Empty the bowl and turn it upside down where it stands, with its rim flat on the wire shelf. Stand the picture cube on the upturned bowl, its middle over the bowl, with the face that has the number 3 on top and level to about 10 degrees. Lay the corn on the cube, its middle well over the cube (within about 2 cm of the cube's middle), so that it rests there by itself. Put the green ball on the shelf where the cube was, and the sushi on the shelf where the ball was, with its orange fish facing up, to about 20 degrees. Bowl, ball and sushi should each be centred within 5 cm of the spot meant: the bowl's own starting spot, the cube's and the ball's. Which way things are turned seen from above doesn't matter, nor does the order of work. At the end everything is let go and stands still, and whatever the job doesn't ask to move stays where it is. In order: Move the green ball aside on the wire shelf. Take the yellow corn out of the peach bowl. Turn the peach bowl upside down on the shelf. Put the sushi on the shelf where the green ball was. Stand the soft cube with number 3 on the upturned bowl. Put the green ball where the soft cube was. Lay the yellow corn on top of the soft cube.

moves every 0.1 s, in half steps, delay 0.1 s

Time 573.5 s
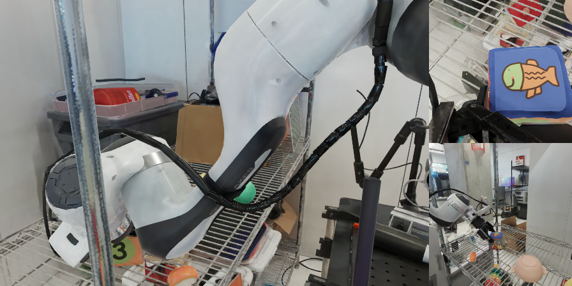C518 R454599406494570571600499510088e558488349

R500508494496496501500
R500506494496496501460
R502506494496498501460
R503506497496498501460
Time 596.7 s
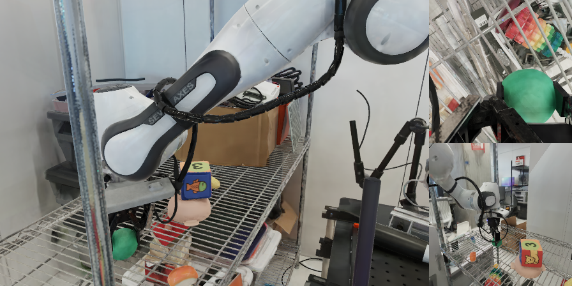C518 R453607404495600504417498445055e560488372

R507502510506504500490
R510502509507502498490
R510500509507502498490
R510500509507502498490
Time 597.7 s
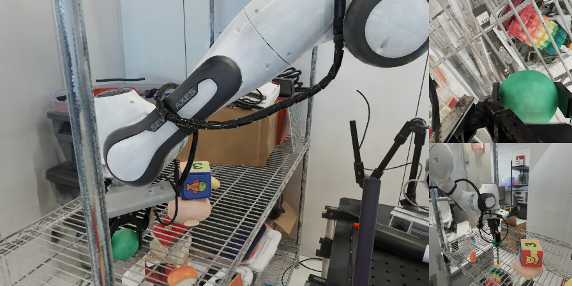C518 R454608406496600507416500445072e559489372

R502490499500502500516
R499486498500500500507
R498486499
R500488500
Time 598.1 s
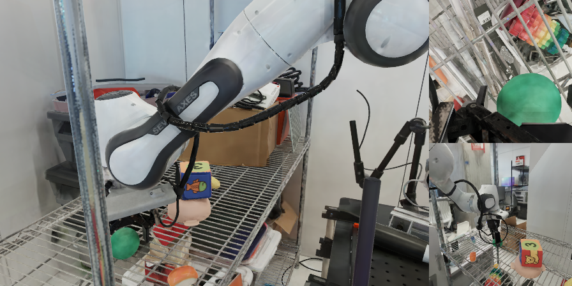C518 R454608405495600507416500446089e559489372

R502492501
R506498500
R506500500
R506502500
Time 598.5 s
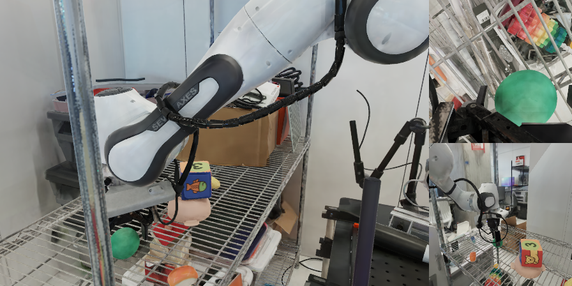C518 R454607405495600507416500446089e560488372

hold
hold
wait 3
R509480498
R516462494
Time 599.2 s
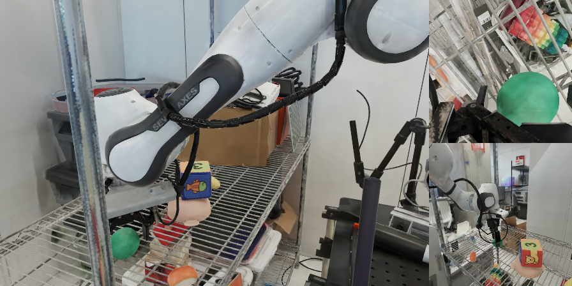C518 R454607405496600507416500446089e560486372

R519430505
R520406516
R526382534500498500500
R535370545500494500500
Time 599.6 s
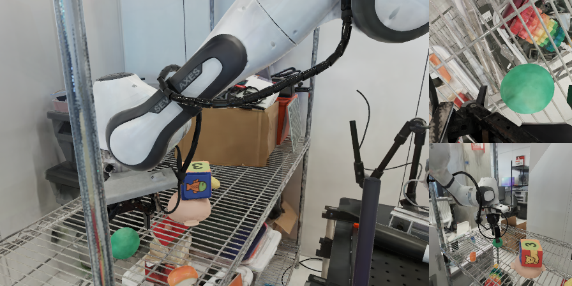C518 R455596407495600508416500446089e562478371

R545370560500492500474
R555374571500492500474
R563390586500492500476
R569402596499492502487
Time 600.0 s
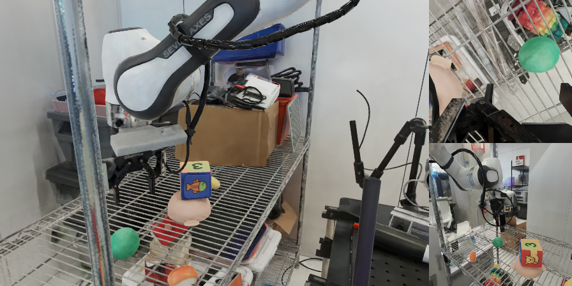C518 R461576417495599509417501445066e568465373

R563428594499492502500
R556446588499492502500
R544462579499492502500
R539476577499492502500
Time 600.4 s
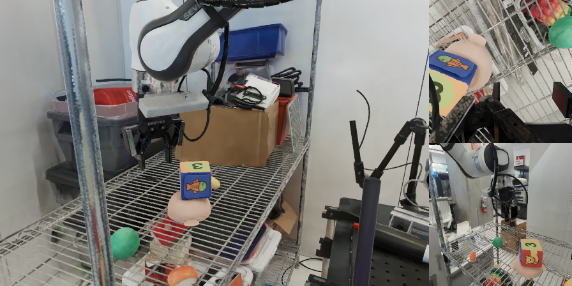C518 R470566432495599509418501443063e574457378

R536486579499492502500
R535490584499492502500
R523494565499492502500
R519504567501492502500
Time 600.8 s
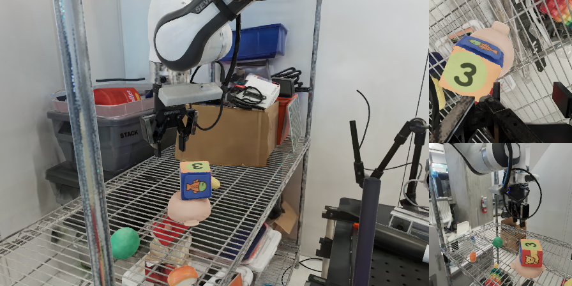C518 R477564444495599509419501441063e577455382

R516514569501492504500
R515522579501492504500
R509522571501494504500
R505528580500494506500
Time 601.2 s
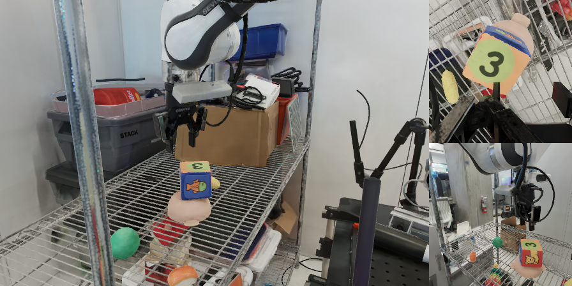C518 R483565453496600509420502440063e579455386

R499536585502494507500
R496540595502494509500
R484536579502494509500
R486542579501494511500
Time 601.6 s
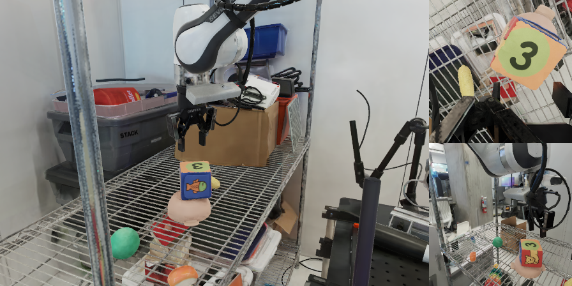C518 R489568463497600509421504439063e579457390

R488548580501494511500
R493556585501494511500
R486548573501494513500
R486556573499494512500
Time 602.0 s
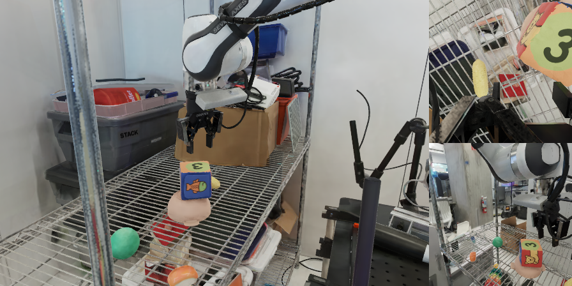C518 R494574472497599510422504437063e579460394

R486560573499494512500
R490568580501494513500
R485558568501496513500
R484562566501496513500
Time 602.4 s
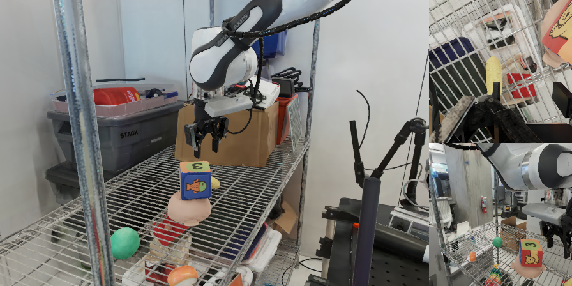C518 R498581480497599510423504436063e579465399

R481560559501496513500
R478558556501494513500
R477554554501496513500
R476548549501496513500
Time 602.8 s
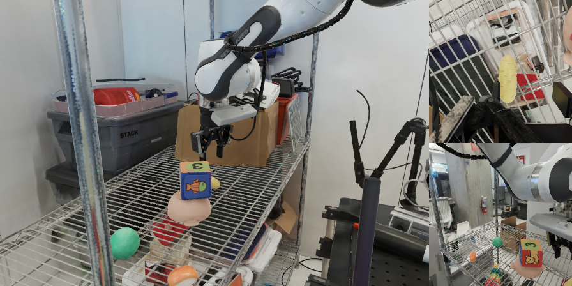C518 R501588486497599510424504435063e579470403

R472536540501496513500
R474530534501496513500
R475526530501498513500
R478524527501498513500
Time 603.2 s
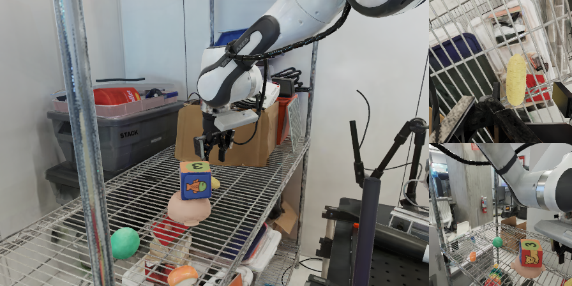C518 R502591488496599510425504434063e579473405

R480526528501498511500
R482526526499498510500
R484528527499498510500
R482524526501498513500
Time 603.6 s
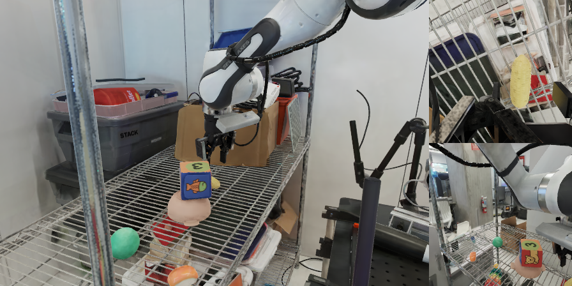C518 R504592490496599510425504434063e580474406

R477520523501498513500
R474518520501498513500
R474516518499498510500
R473514515499498510500
